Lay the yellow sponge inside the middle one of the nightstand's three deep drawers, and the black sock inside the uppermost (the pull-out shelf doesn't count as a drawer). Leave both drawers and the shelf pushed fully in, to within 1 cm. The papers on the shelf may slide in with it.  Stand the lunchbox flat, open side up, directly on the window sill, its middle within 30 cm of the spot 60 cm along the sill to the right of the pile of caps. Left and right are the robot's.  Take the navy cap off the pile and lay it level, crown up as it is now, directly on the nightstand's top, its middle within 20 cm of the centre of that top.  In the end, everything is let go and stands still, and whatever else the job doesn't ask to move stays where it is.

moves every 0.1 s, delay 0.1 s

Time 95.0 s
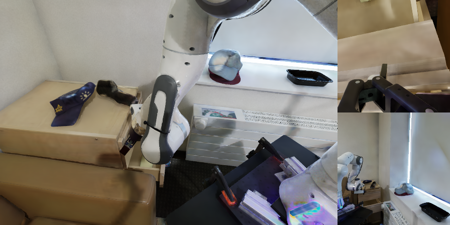C539 R462647369458589518465502406090e529498340

R517498541502503500500
R529497541503504500500
R541497542504505499500
R555496541503505497500
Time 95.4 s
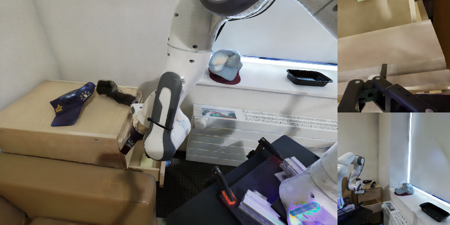C539 R462647369457589515467500406090e531499343

R565496541503506494500
R558496542503506493500
R564496541502506489500
R568495541501506486500
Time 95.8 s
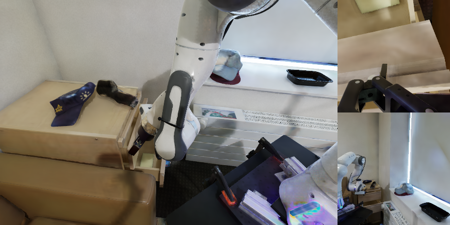C539 R471647368457589514466498406090e534497346

R560495542502506487500
R552495543503505489500
R557495543502505488500
R564495543502506485500
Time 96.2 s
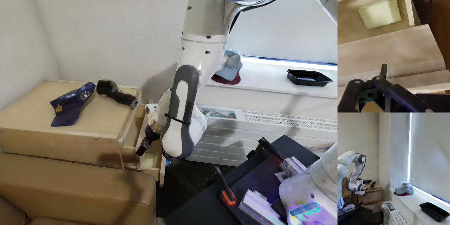C539 R480647367463592512465498406090e536493346

R559495543502505487500
R552495543503505489500
R557495543502506488500
R564494543502506485500
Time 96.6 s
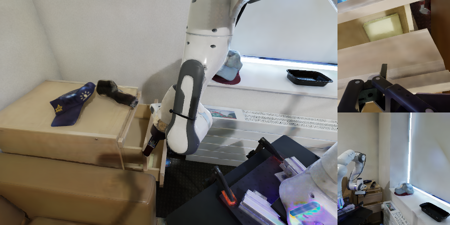C539 R487647367470595509464498407090e538489346

R558494544502505487500
R551494544503505489500
R556494544503505488500
R563494544502505486500
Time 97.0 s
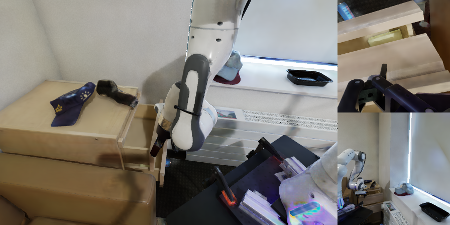C539 R495647366477597507464498407090e539486346

R558494544502505487500
R550494545503505490500
R550495545504504492500
R554495545505504494500
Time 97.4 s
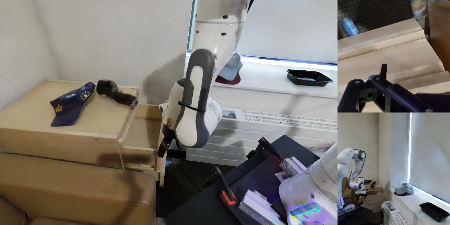C539 R504647365485599505463499407090e541482345

R549495546505504495500
R542495546505504496500
R533495532506503497500
R525495517506503497500
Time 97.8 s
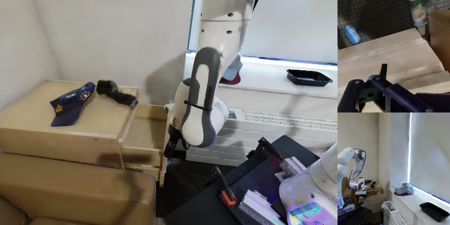C539 R510647365488599503462499408090e542481346

R520495503507503497500
R517495500506503497500
R505476498505503498500
R491457496503502500500
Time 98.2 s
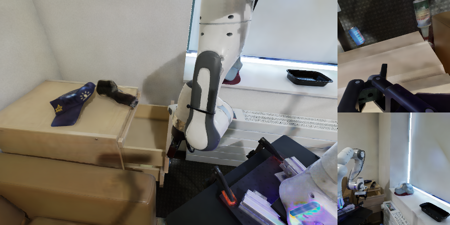C539 R514647364489599507461502408090e541480343

R477438504
R471425512501502501500
R471432517
R473443520499502500500
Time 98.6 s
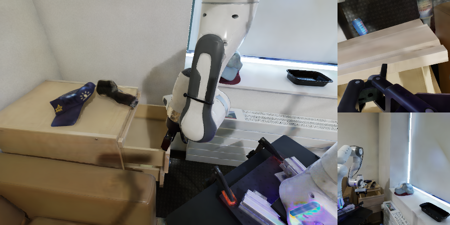C539 R505634368486599510461504408090e543472338

R476456521
R484472516
R482479518498501500500
R478482520
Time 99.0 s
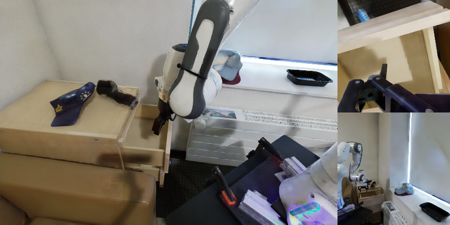C539 R497622375485598511460504409090e549463335

R473481525
R478483521499499500500
R476483523
R475483523498498500500
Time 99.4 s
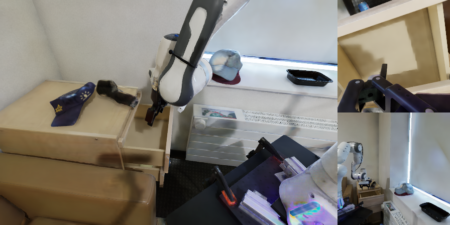C539 R491618382484598511459504409090e551463336

R472483526
R476487521498498501500
R474488522
R473489522
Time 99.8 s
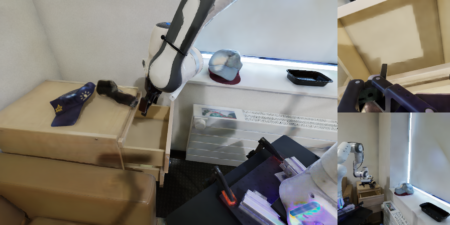C539 R483612391483598512459504409090e552463338

R469488525497499501500
R473490520497499501500
R471491522497499501500
R469493523497499501500
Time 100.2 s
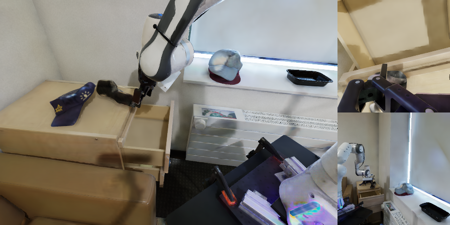C539 R476608399482598512459504409090e552465340

R465492526497499501500
R470495520497499501500
R468498522497499502500
R466502523496498502500
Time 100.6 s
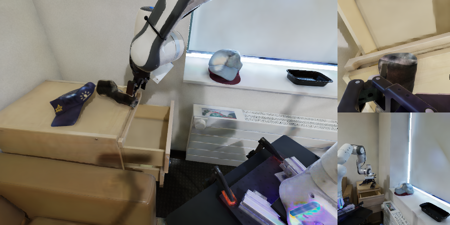C539 R468605408481597513459504409090e550469342

R464504526496498502500
R468504522496499502500
R470507519496499502500
R472508515496499501500
